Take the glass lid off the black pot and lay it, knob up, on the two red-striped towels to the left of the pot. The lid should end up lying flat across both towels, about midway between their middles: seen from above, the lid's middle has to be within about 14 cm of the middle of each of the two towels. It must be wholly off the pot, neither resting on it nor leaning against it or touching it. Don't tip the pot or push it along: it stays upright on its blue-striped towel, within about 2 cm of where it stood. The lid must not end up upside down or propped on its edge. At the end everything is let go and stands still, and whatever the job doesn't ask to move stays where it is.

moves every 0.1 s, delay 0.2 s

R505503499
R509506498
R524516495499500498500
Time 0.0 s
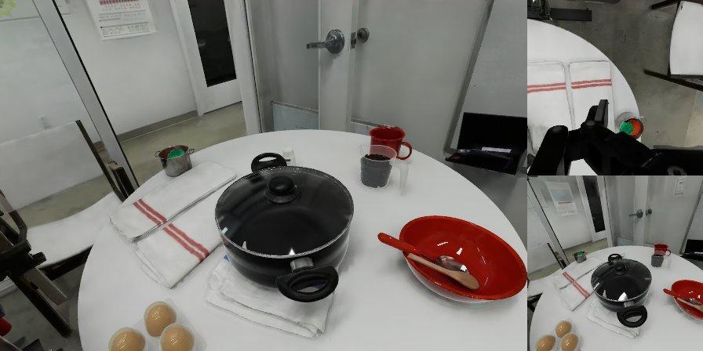C532 R402477365474596508431475568084e371377256

R538525493499500496500
R556537489499499495500
R567545486498499494500
R575551485498498494500
R578553485498498493500
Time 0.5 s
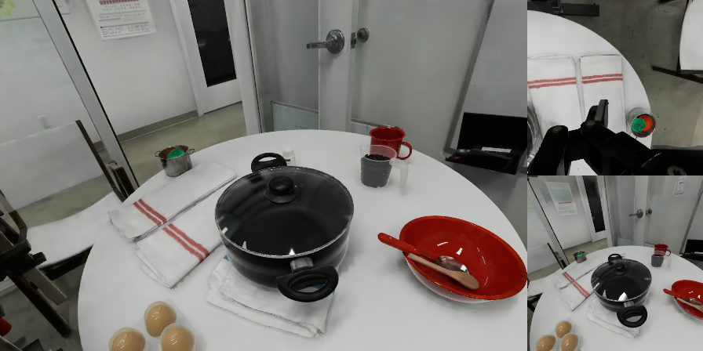C532 R412484363477597508431478569084e374376260

R578554485498498493500
R577554486497498493500
R578553487497498493500
R579552489497497493500
R580552489497497494500
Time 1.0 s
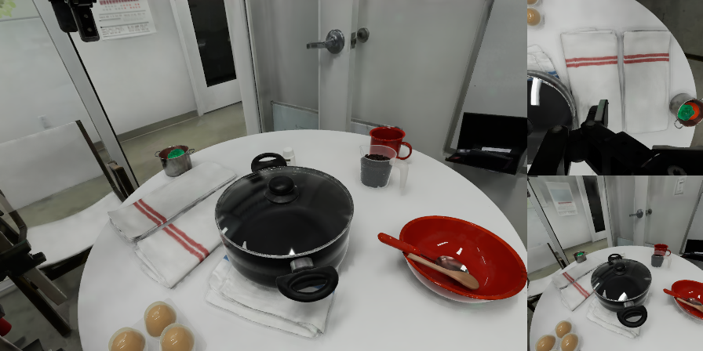C532 R440503356485599505430486570084e386376273

R581553489497497494500
R582554489498498494500
R583554489498498493500
R583555489497498493500
R582555490497497493500
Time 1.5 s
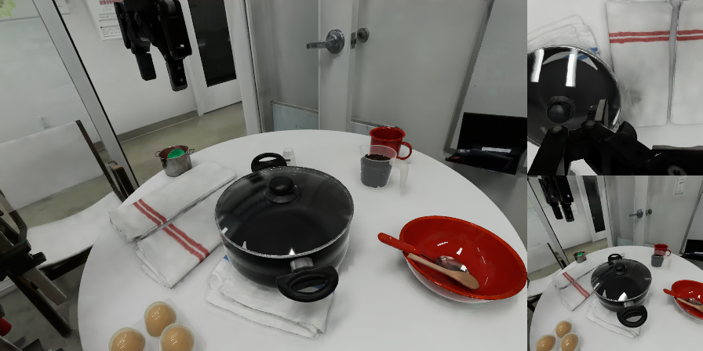C532 R467522350493600503428493570084e404382287

R578552491498497495500
R573549492499497497500
R564541493499498498500
R555535495
R541525498
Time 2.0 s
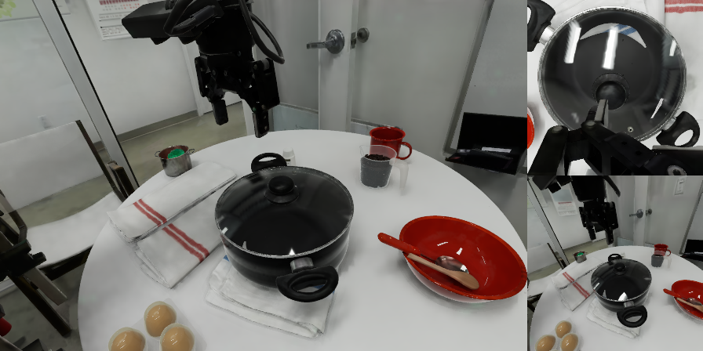C532 R491538345499600500428499569084e421393297

R530517501
R519509502
R512504502
R508501501
R506500500
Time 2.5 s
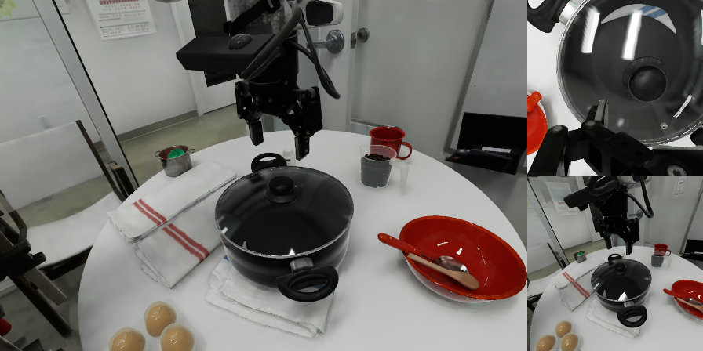C532 R505548343500600500428500569084e431403301

R504500500
R502500499
hold
hold
hold
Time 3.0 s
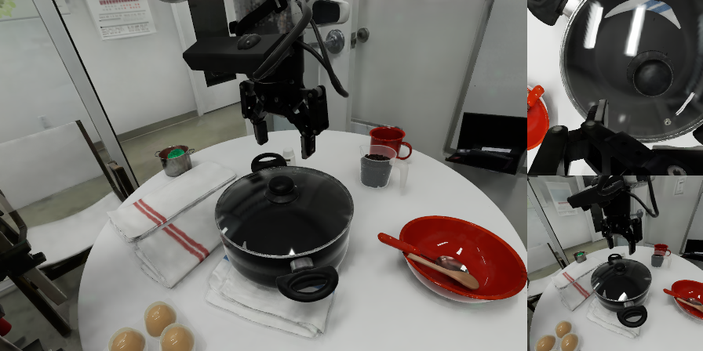C532 R507548343500600500427500568084e432404301

hold
R498505500
R496510500
R493524500
R492536500
R494540501
R497540502
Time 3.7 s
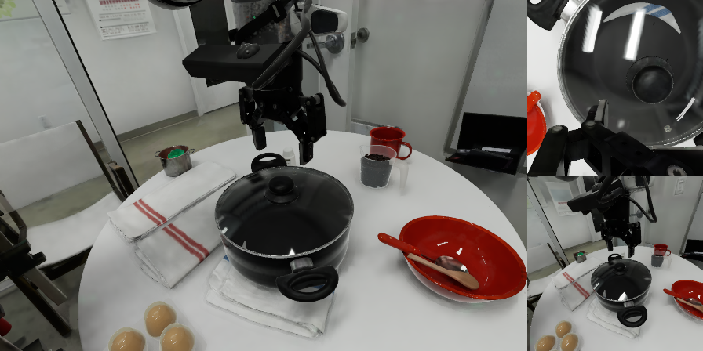C532 R505551342499600499427500568084e433406302

R501531503
R503521504
R504511504
R504504504
R503500504
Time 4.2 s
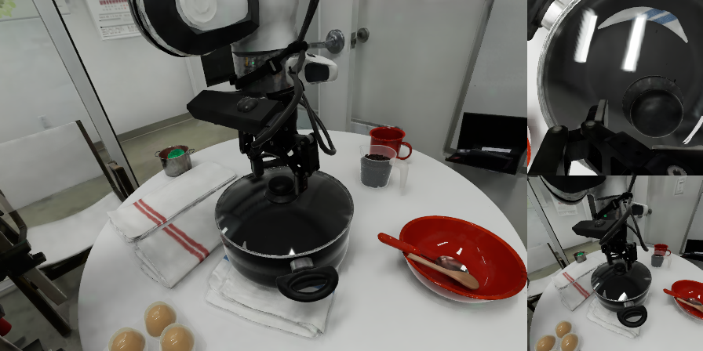C532 R503563342499600498426500567084e437412305

R502499503
R501499503
R501500503
R500500502501500499460
R500501501501500499460
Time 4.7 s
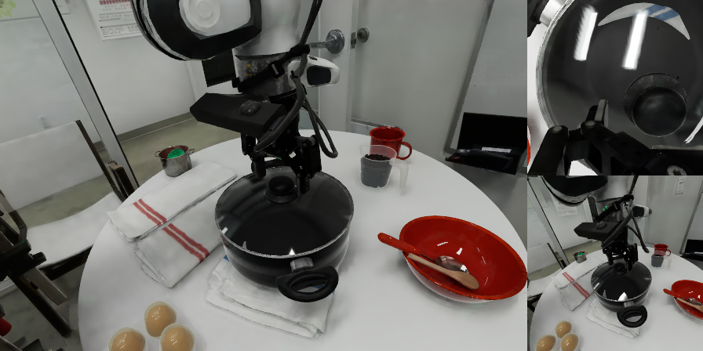C532 R504564342499600499427500568084e438414305

R499501500501500500460
R499501499500500500460
R499501498500500500460
R499500499500500500460
R499500499500500500460
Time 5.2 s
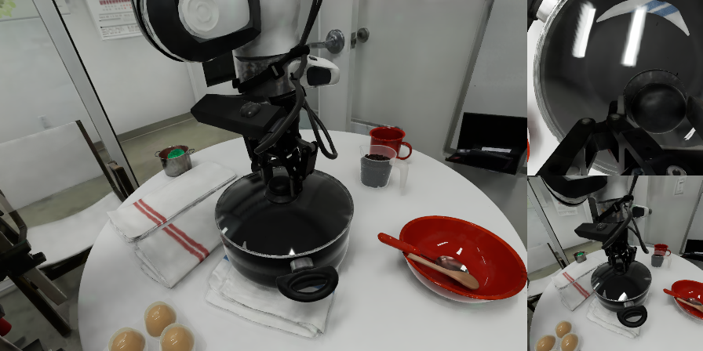C532 R504565343500600500427500568050e438414305

R499500499500500500460
R499500499500500500460
hold
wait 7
R499494499
R499488499
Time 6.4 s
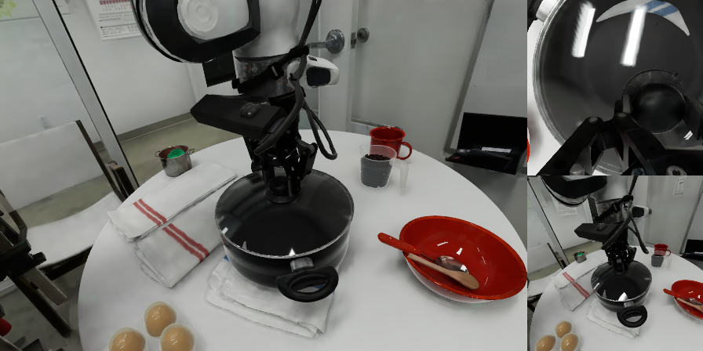C532 R504565343500600500427500568046e438413305

R499473499
R499457499
R500450500
R500447500
R500456499
R499467498
R499476498
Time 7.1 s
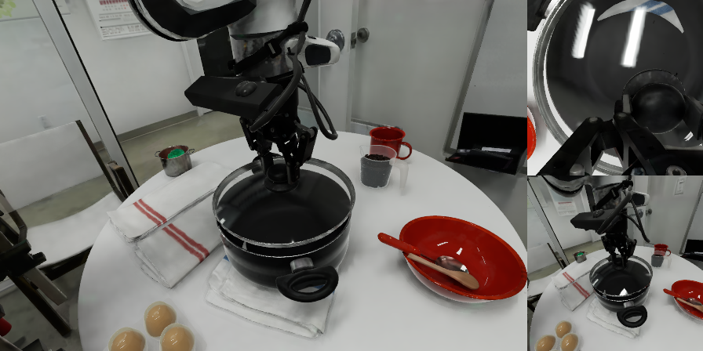C532 R504558343501600501427500568046e435409303

R499482498
R500483499
R501483500
R502483500
R502486501
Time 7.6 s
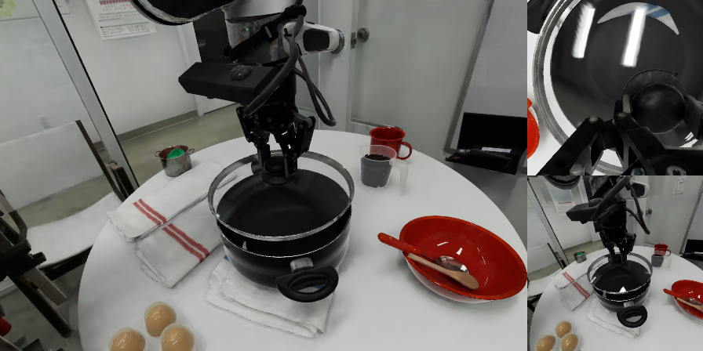C532 R504554342500600501427499568046e433406302

R501492501
hold
R499503500
R499505499
R500505499
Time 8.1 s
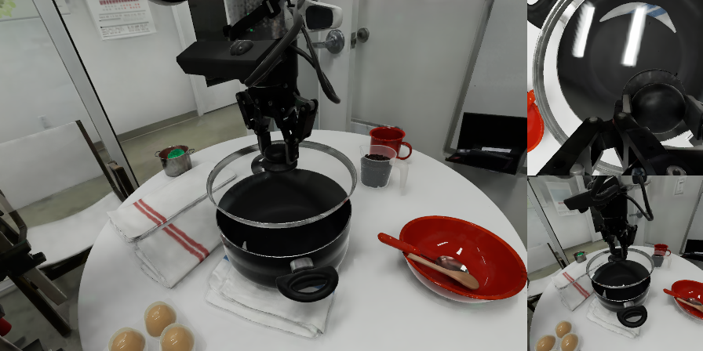C532 R504549343500600501427499568046e431404301

R502504500
R503503501
R503502502
R503503502
R503502502
R503502502
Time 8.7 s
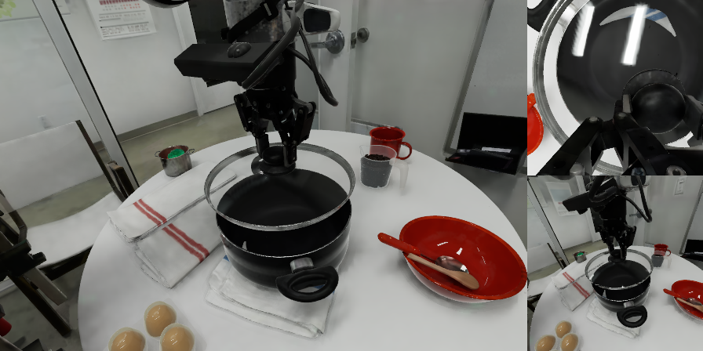C532 R503550342499600500426500568046e431404301

R498502505
R494502508
R480502517
R467501525
R449500534
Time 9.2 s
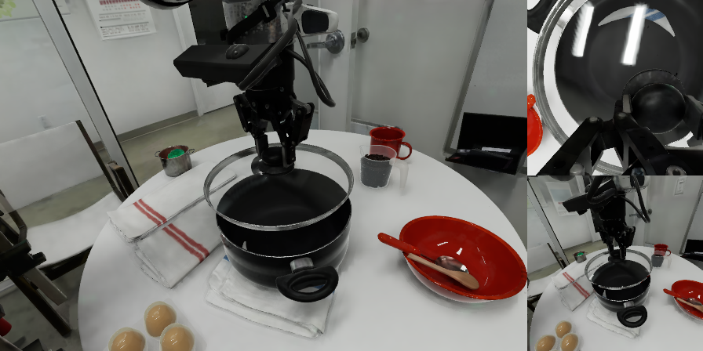C532 R503550343499600500427500568046e431404302

R435499540
R426496543
R423492543
R423489542
R424488540
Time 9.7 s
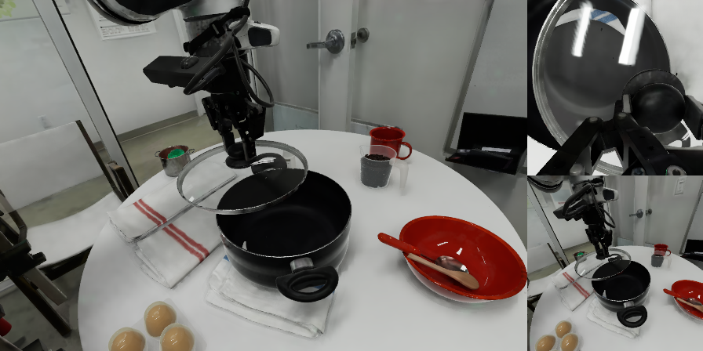C532 R487553356500600499427500568046e425403308

R426491538
R427496537
R440518529
R453539522
R475560510
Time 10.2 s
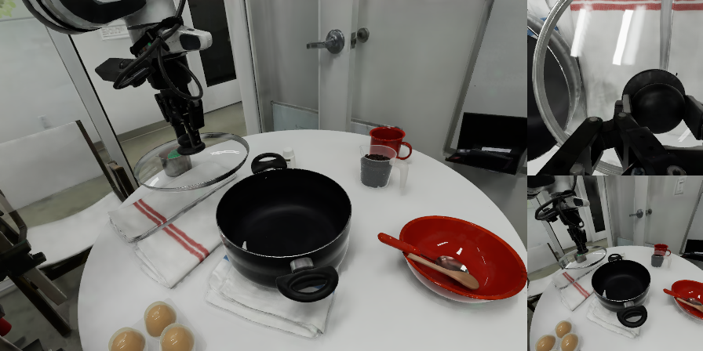C532 R456553376500600499426500568046e412402317

R491576502
R502576500
R506571503
R505555506
R503541508
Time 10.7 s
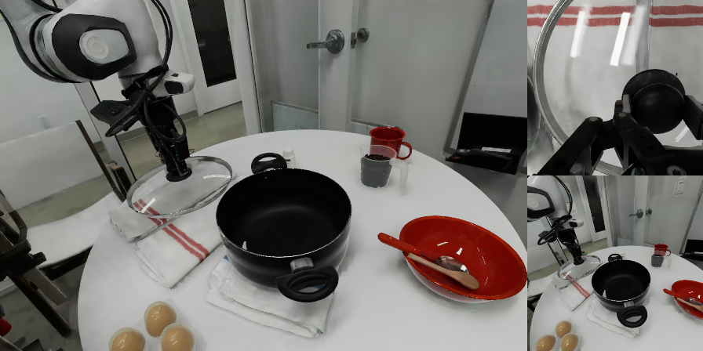C532 R446571379501600499426501567046e411412326

R502527508
R501518507
R500510505
R500505504
R499502502
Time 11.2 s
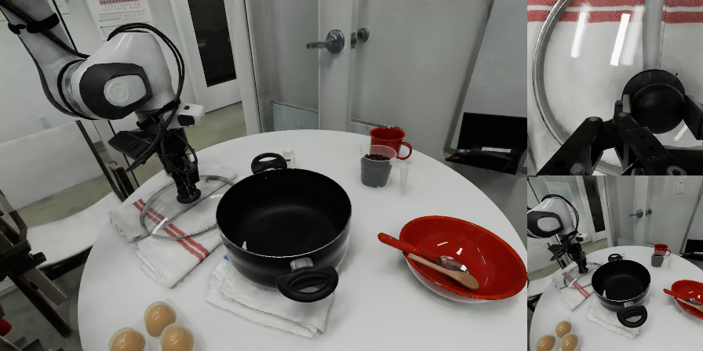C532 R447587379501600499426502567046e415426332

R499502501
R498502501
R498502500
R498502500
hold
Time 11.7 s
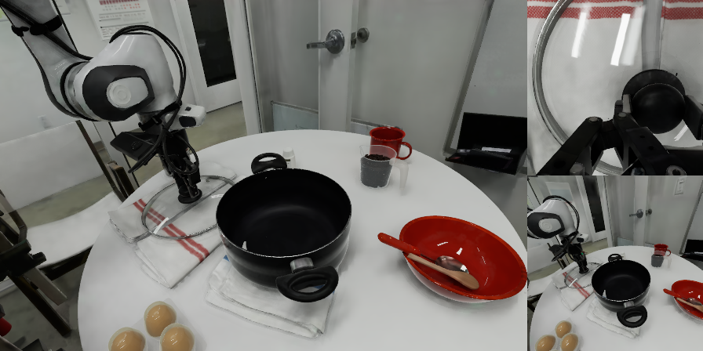C532 R448588380501600499426502567046e415427332

hold
hold
R500500500500498500538
R500500500500498500538
R500499500500499500538
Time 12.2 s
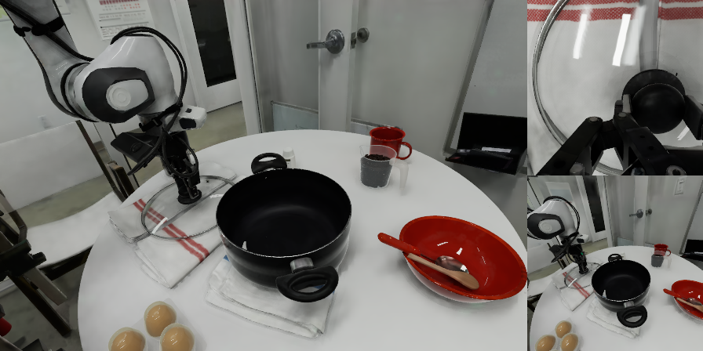C532 R447588380500600500427500569046e417427332

R499500499499500500531
R498497497499500500523
R498493497499500500514
R498481497499500500506
R498469497
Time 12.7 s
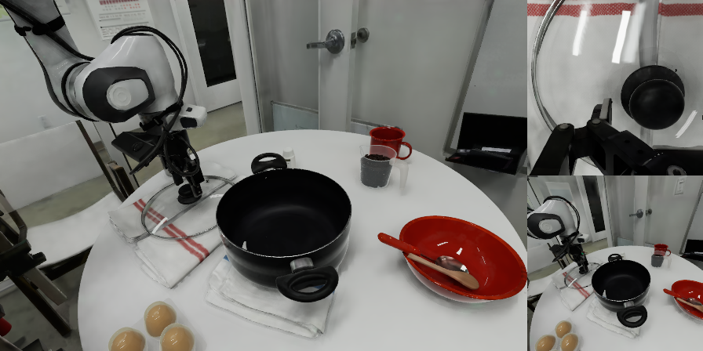C532 R448588381500600501427500568081e417427332

R497453495
R496442492
R494440489497500501500
R494443486496500501500
R494456485496500501500
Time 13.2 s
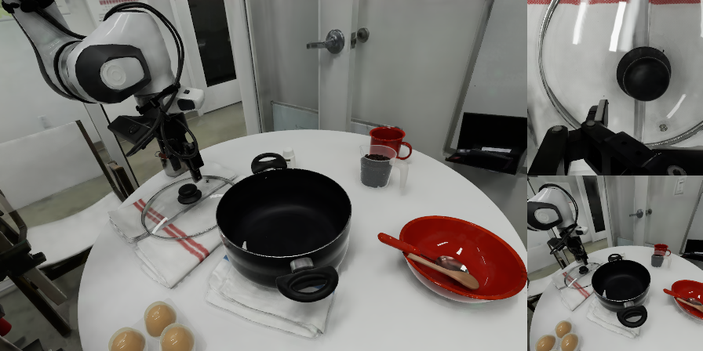C532 R449577384501600503427499568084e415420329

R494468484496500501500
R494482485496500501500
R495491486496500501500
R496495488496500500500
R496497489497500500500
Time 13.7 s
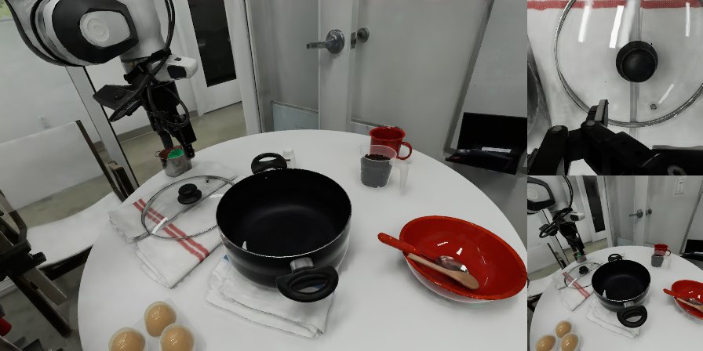C532 R448564383500600503427498568084e412409323

R497497490497500500500
R497496491497500500500
R498496492
R498496495
R499497497
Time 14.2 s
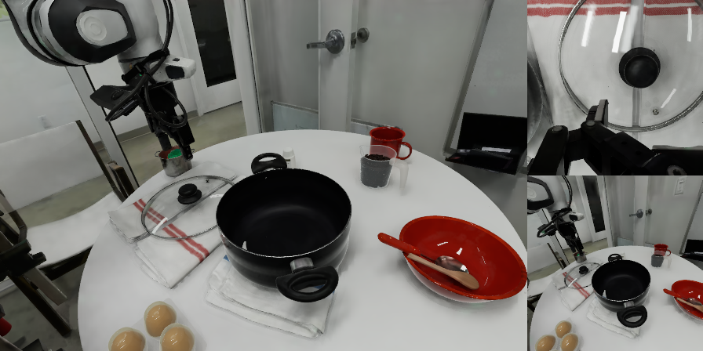C532 R448564381500600501427499568084e411409323

R499498499
hold
hold
hold
hold
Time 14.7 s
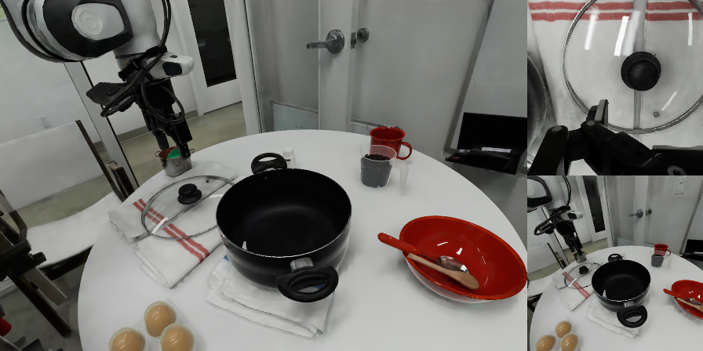C532 R447563380500600500426500568084e410407323

hold
hold
hold
hold
hold
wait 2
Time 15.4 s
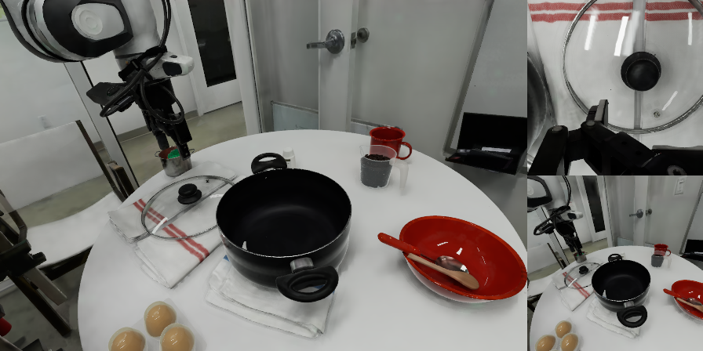C532 R447563380500600500427500568084e410407323

hold
hold
hold
hold
hold
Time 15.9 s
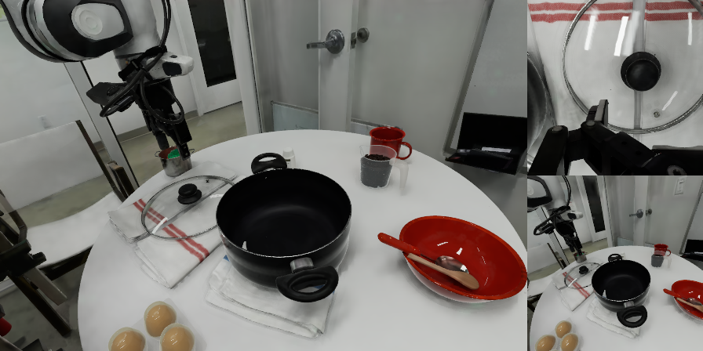C532 R447563380500600500427500568084e410407323

hold
hold
hold
hold
hold
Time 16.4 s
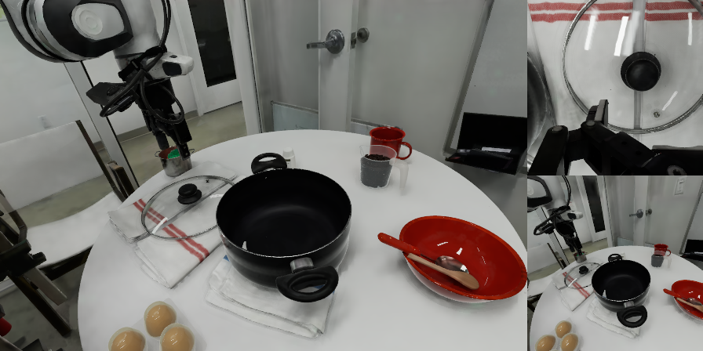C532 R447563380500600500427500568084e410407323

done
